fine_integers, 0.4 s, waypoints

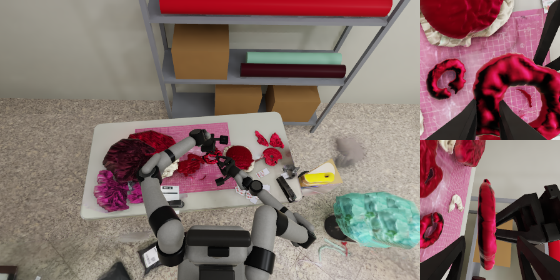R 441 -13 170, 65 74 -16, 11 12 99, 53. L 498 17 159, -11 -29 -95, -99 4 10, 20. Camera -91 24 1344, 49 1 -87, 2 -100 0
44140,-1291,17006,7401,19662,16672,5332,49840,1744,15856,19934,-20328,1965,2046

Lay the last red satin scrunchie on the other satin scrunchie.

43979,-987,16761,7400,19841,16591,5433,50004,1726,16110,19946,-20327,1939,844
